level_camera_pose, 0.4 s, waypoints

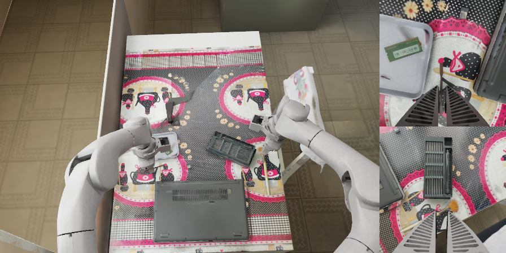R 268 1185 557, -5 99 10, 41 -7 91, 22. L -185 1294 521, 0 100 -1, 32 -1 -95, 12. Camera 1309, -2 87 49, 100 2 0
R567796389495599510541493591022 L454824380500600499532499405012

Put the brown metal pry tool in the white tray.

R567796389495599510542493591021 L454824381500600500532499405004
